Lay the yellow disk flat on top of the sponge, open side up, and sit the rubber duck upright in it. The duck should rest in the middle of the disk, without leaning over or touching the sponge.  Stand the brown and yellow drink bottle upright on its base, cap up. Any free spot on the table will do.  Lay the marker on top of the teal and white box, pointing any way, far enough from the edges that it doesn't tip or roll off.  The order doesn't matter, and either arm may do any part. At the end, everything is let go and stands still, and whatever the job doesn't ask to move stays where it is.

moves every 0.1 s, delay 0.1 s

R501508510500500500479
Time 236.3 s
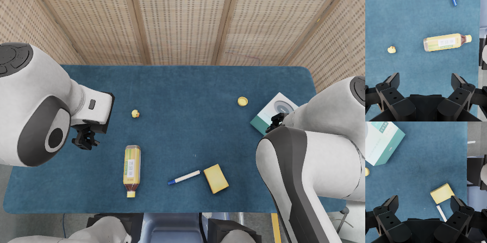C570 R565641284499600502488501401085e552557166 L440640297500600503489503401085e428558177

R502516520500500499479
R504529536499500498483
R505535546499500498493
R506537552499500497500
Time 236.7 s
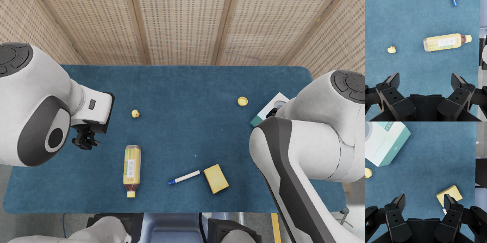C570 R566650294500600501488501401064e553553178 L440640297500600503489503401085e428558177

R507537552499500497500
R507536551499500496500
R507537551499500496500
R507538551499500496500
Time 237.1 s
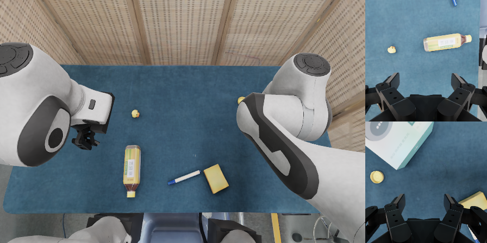C570 R568668317505600500488500401064e556551212 L440640297500600503489503401085e428558177

R506537552499500496500
R507537552500501496500
R507537551500501496500
R506538549499500497500
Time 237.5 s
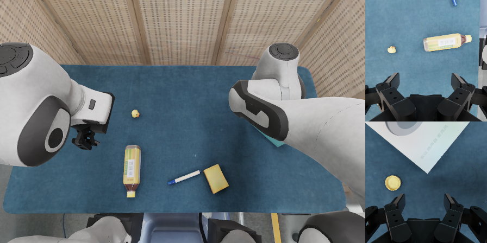C570 R570682335510600499488500401064e558557235 L440640297500600503489503401085e428558177

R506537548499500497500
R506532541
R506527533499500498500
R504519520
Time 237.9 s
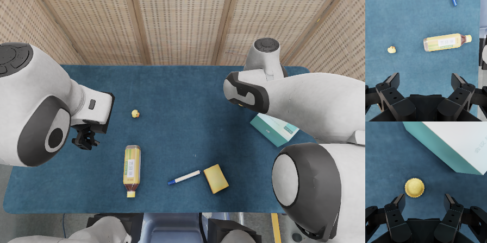C570 R572697353513599498488500401064e560569255 L440640297500600503489503401085e428558177

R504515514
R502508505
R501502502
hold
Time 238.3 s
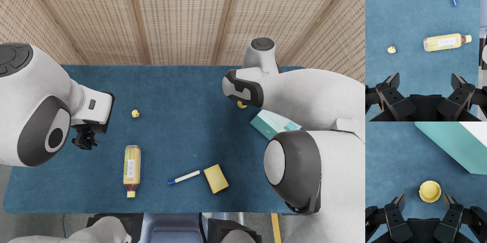C570 R573702358513599498488499401064e561574260 L440640297500600503489503401085e428558177

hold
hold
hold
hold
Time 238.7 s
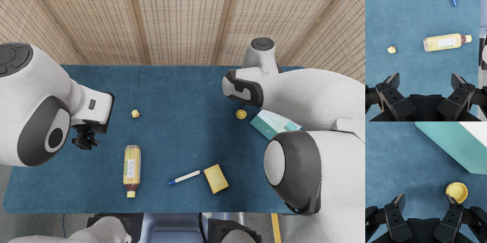C570 R573702358513599498488499401064e560574260 L440640297500600503489503401085e428558177

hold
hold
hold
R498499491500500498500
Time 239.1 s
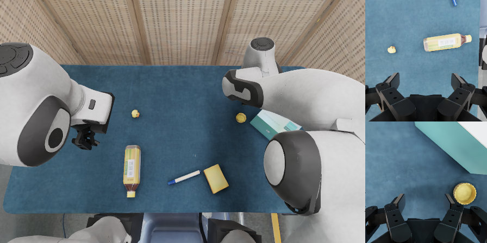C570 R573702358514599498488499401064e560574260 L440640297500600503489503401085e428558177

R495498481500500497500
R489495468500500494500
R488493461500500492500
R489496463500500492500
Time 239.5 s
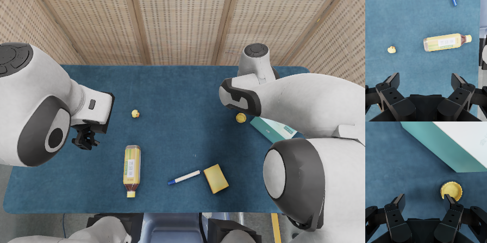C570 R571700349520598497488499401064e558569256 L440640297500600503489503401085e428558177

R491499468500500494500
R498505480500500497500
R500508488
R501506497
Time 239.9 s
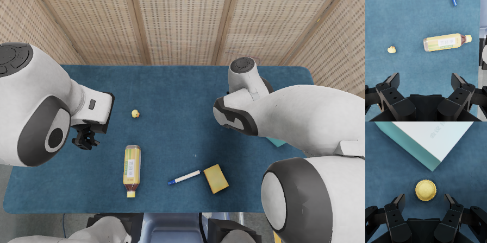C570 R568700337527596496488499401064e554564249 L440640297500600503489503401085e428558177

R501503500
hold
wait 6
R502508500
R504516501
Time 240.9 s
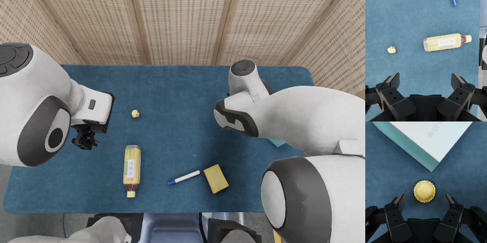C570 R568702336527596496488500401064e554565250 L440640297500600503489503401085e428558177

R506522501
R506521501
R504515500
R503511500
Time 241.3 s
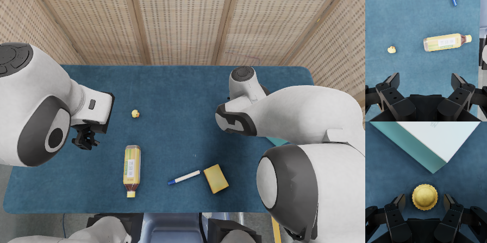C570 R570710336527596496488499401064e555568254 L440640297500600503489503401085e428558177

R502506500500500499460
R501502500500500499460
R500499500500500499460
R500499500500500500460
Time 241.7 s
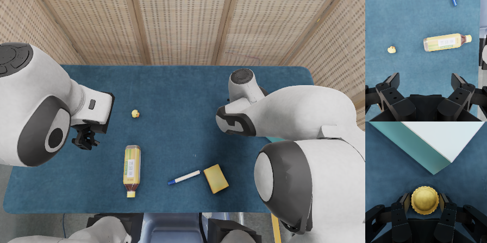C570 R571712336527596496488500401046e555570256 L440640297500600503489503401085e428558177

R501500499500500500460
R500500499500500500460
R500500499500500500460
hold
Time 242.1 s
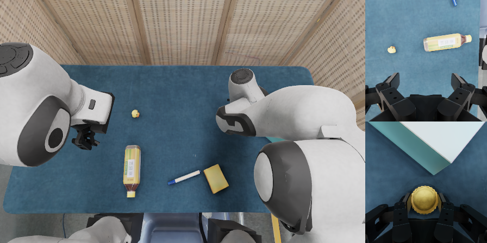C570 R571712336527596496488500401043e554568254 L440640297500600503489503401085e428558177

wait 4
R497491495
R494483489
R485478469
R477481454
R472487443
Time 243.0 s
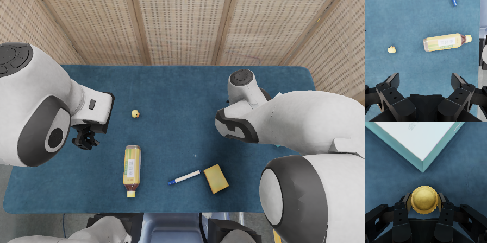C570 R567706328527596496488500401043e554564248 L440640297500600503489503401085e428558177

R473488445
R474490445
R473491445
R472493444
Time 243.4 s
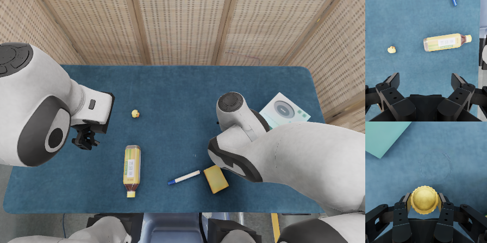C570 R555701305527596496488499401043e552555231 L440640297500600503489503401085e428558177

R473494444
R475496446
R475497448
R478500456
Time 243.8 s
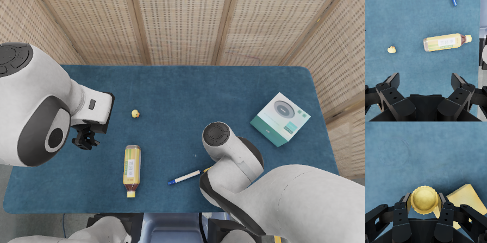C570 R544699282527596497488500401043e552550214 L440640297500600503489503401085e428558177

R481502463
R488506477
R492508486
R497508495
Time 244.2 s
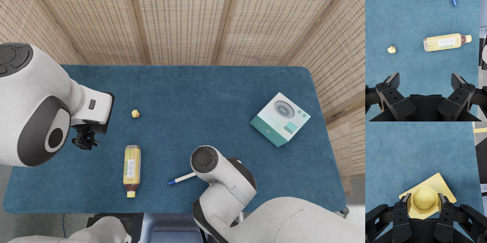C570 R537701268527596497488500401043e552549206 L440640297500600503489503401085e428558177

R500508499
R501506502
R501505502
R500502502
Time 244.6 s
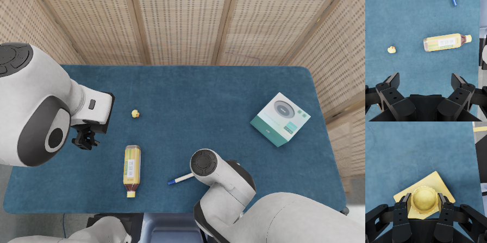C570 R537704267527596496488500401043e552549209 L440640297500600503489503401085e428558177

hold
hold
hold
hold
hold
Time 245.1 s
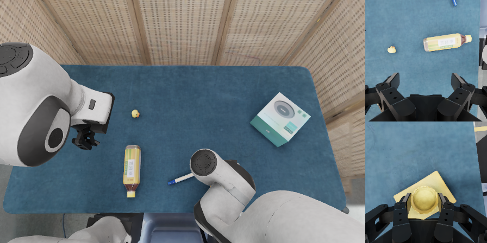C570 R537704267527596497488500401043e551550210 L440640297500600503489503401085e428558177

hold
hold
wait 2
R500501500500500500514
R500501500500500500509
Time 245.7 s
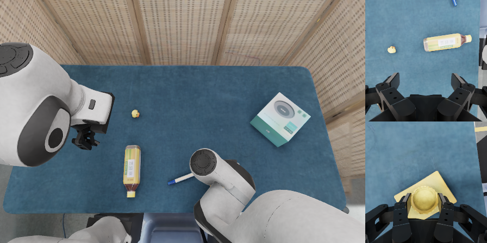C570 R537704267527596497488500401043e551550210 L440640297500600503489503401085e428558177

R499500500500500500509
R499499500
R497489500
R495479499
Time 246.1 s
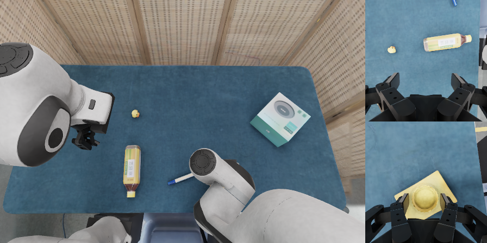C570 R537704268527596497488500401052e551550209 L440640297500600503489503401085e428558177

R473477500499491505486
R454484499498482510486
R446498499497478514490
R452503501497476515500
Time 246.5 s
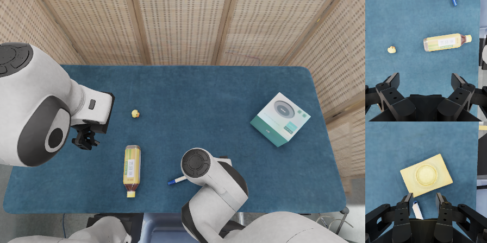C570 R524696268519598500506499400038e553549201 L440640297500600503489503401085e428558177

R460508502498480513500
R463509500498484511500
R474510500499490506500
R484511501499496504500
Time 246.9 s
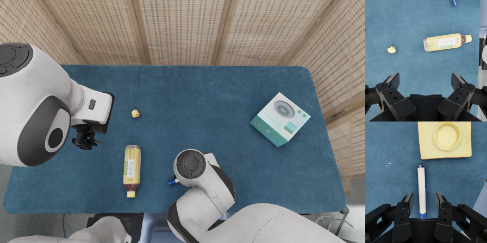C570 R506699268501600500535500406038e550549208 L440640297500600503489503401085e428558177

R495507501
R498502501
hold
hold
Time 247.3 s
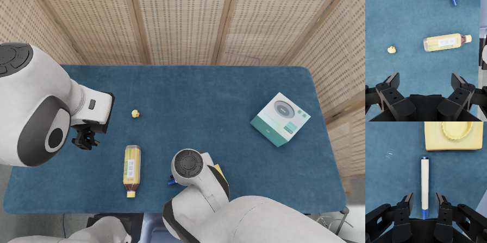C570 R505701269500600500535500407038e547550213 L440640297500600503489503401085e428558177

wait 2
R500508499
R499516499
R499523500
R499523501
R499517501
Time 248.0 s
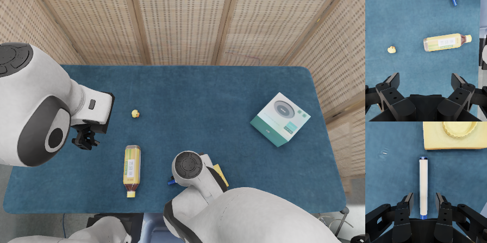C570 R505709268500600499536499407038e542552219 L440640297500600503489503401085e428558177

R499513501
R499507501500500500463
R498504501500500500463
R499501500500500500467
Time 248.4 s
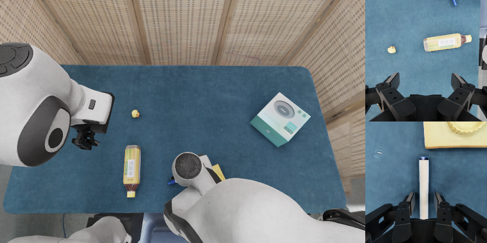C570 R505712268500600499536499407029e539554223 L440640297500600503489503401085e428558177

R499501499500500500476
R500501499500500500486
R500501499500500500486
R500487500500500500486
R501473500
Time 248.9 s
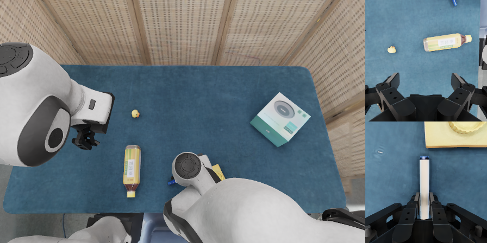C570 R505712268500600499536499407014e540553221 L440640297500600503489503401085e428558177

R507449504500502500490
R514438507
R527438514500503499490
R535445519500504499490
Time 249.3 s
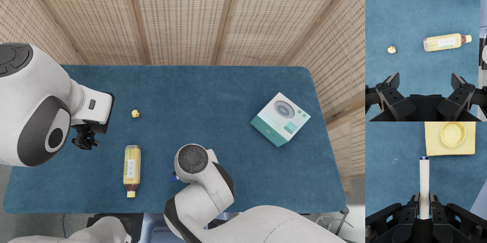C570 R508692271500600500533500406014e555549203 L440640297500600503489503401085e428558177

R546457526500505499490
R550463529500505500490
R554473531499505500490
R556479533499505500490
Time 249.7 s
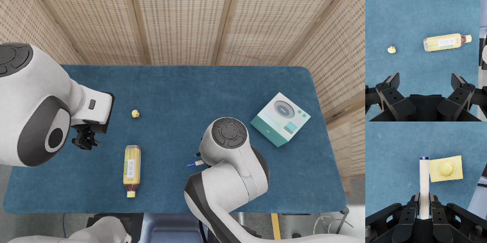C570 R529673283500600500524500403014e565551188 L440640297500600503489503401085e428558177

R557487535500505500490
R558492535500505500490
R558498534499505499490
R559500536499505499490
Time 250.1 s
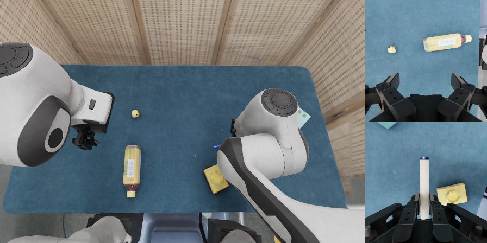C570 R553669297500600500516500401014e565550194 L440640297500600503489503401085e428558177

R558503536500505500490
R558505536500505500490
R557509535500504500490
R556511536500504500490
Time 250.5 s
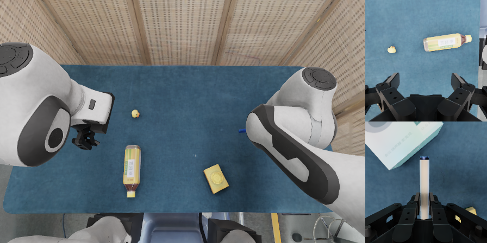C570 R575671310501600500509499400014e563550208 L440640297500600503489503401085e428558177

R555515536500504501490
R554516534500504501490
R546516530
R538515525500502500490
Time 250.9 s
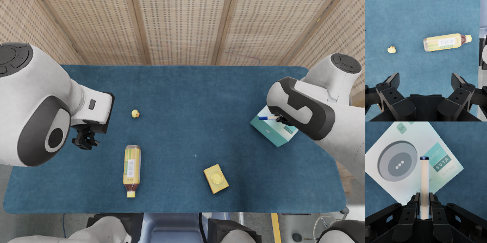C570 R598678324501600499503499400014e561554228 L440640297500600503489503401085e428558177

R524513516
R516512511
R505509505
R502507502
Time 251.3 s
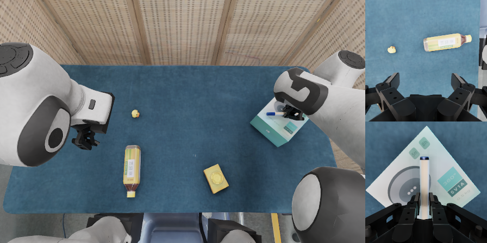C570 R607684330501600499501499400014e561559240 L440640297500600503489503401085e428558177

R501504500
R501503500
hold
hold
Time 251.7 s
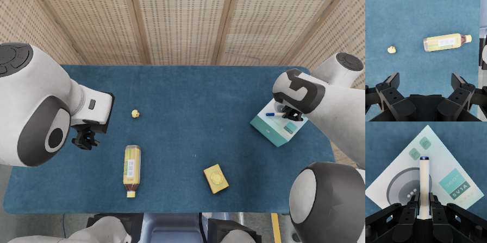C570 R607686330501600499501499400014e561560242 L440640297500600503489503401085e428558177

hold
hold
hold
hold
hold
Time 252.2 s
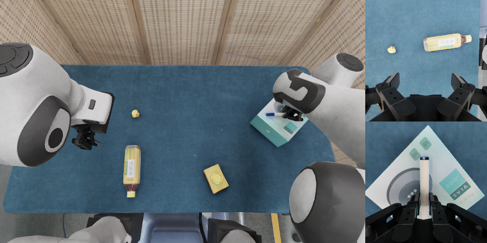C570 R607686330501600499501499400014e561560242 L440640297500600503489503401085e428557178

R500500500500500500520 L501510508500500500470
R500500500500500500520 L503520515500500500470
R500500500500500500520 L505538529499500500473
R500499500500500500511 L507546536499500500483
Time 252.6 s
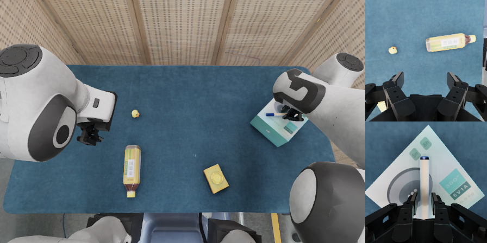C570 R607686330501600499502499400028e561559241 L441645301500600503489503401067e428555184

R500490500 L508550542499500500493
R500481500 L508549542
R500467499500500500540 L507548542
R501460499499500500540 L507549541499500500500
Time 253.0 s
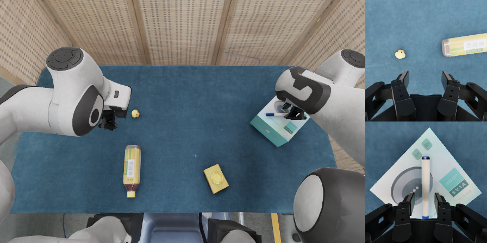C570 R607680330500600500502500400036e561558238 L443666317500600502488502401054e431550211

R500463499499500500540 L507549540
R500469499499500500538 L507548540
R500480498499501499528 L505541533
R500485498499501499519 L504535526499500500500
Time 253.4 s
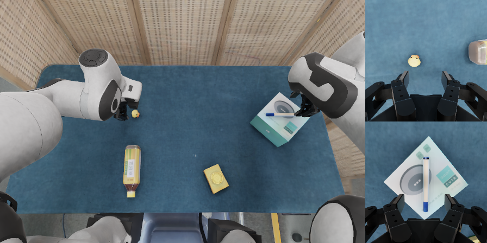C570 R607666330500600500502500400071e562555231 L446687333500600501488501401054e434553238

R500492499499500499510 L503523517
R501498499 L502518511
L501508504
L500503501
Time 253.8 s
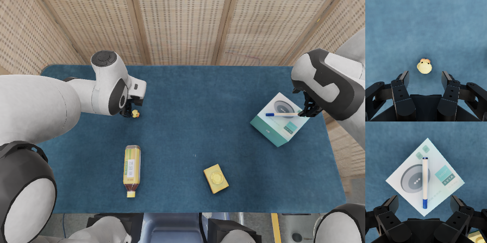C570 R607663330500600500502500400085e562554229 L447696339500600500488500401054e435558250

hold
hold
hold
hold
hold
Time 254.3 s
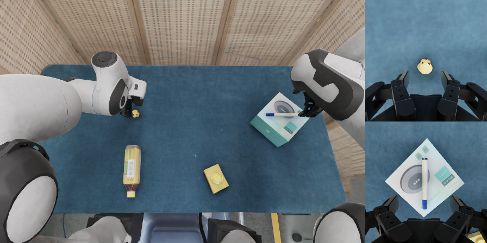C570 R607663330500600499502499400085e562554229 L447697339500600500488500401054e435559251

L499509501
L499518501
L499526502
L499526502
L500518502
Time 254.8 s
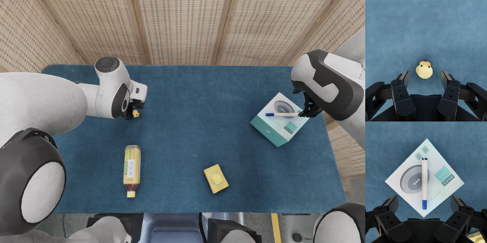C570 R607663330501600499502499400085e562554229 L447705339500600500488500401054e436561256

L500514502
L500507502500499500460
L500504501500499500460
L500500501500500500460
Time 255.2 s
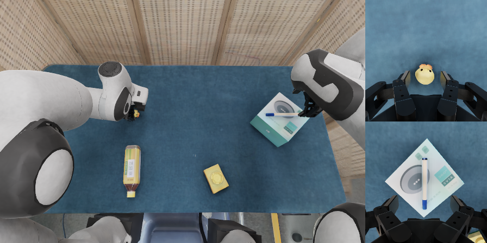C570 R607663330501600499502499400085e562554229 L447709339500600500489500401046e436564259

L500500500500500500460
L500500500500500500469
L500500500500500500479
L500500500500500500480
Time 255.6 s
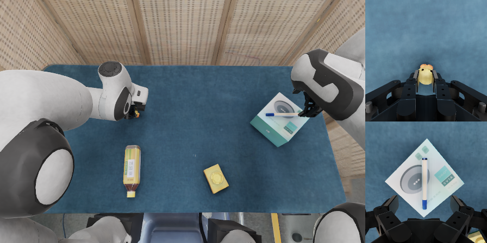C570 R607663330501600499502499400085e562554229 L447709339500600500489500401020e436563259

L500500500500500500480
L507492495500501500480
L513483489
L532479474500502500490
L544482462500503500490
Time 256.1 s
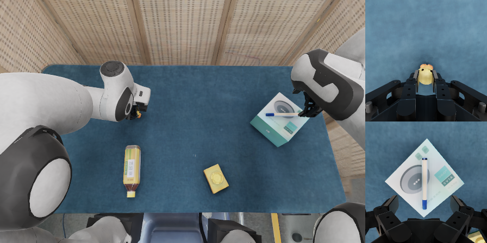C570 R607663330501600499502499400085e562554229 L453703335500600500487500401020e438560254

L553489455500504500490
L552490457501505500490
L550490459501506500490
L551491458500506500490
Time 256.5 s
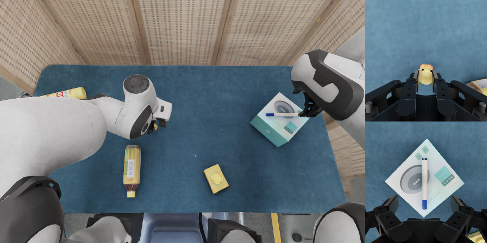C570 R607663330501600499502499400085e562554229 L473699319500600500480500402020e441556243

L552493458500506500490
L551493458500506500490
L551494458500507500490
L551494457500507500490
